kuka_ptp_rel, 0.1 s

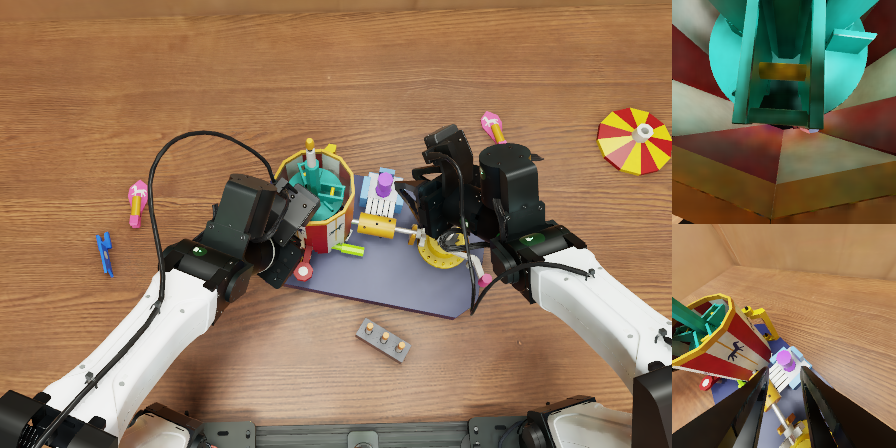R joints 16 83 39 6 -24 -1, 354 -75 138, 58 60 -56, 58 -78 -23, 33. L joints -23 78 41 -23 7 14, 285 105 89, 41 -31 -86, -62 -78 -1, 19. Camera 30 36 886, 33 -1 -94, -2 -100 0

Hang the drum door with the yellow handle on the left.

R: GRIP(33.7)
L: PTP_REL {A1 0.07, A2 0.01, A3 0.06, A4 -0.07, A5 0.20, A6 0.13}
L: GRIP(25.1)
